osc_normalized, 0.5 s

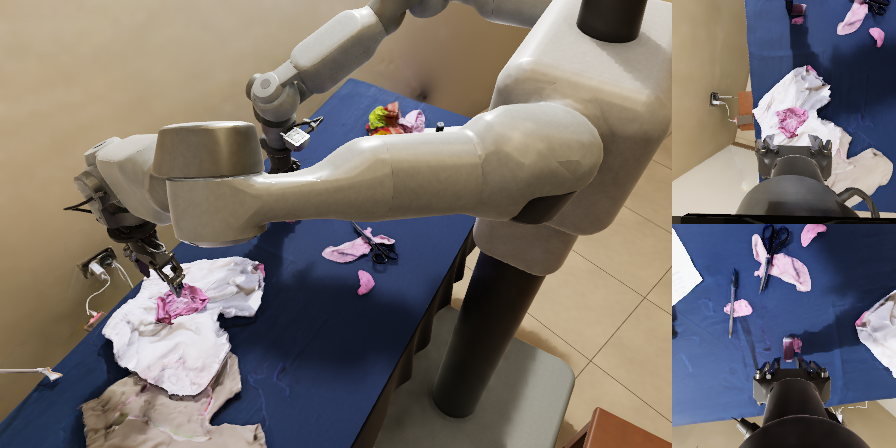R 531 15 25, 0 0 -100, 12 99 0, 36. L 542 391 123, 0 0 -100, -100 3 0, 82. Camera -29 694 935, 34 -56 -75, -85 -52 0

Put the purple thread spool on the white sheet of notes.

[0.002, -0.004, -0.052, -0.003, 0.000, 0.001, 0.20, 0.000, 0.000, 0.000, 0.000, 0.000, 0.000, -0.83]
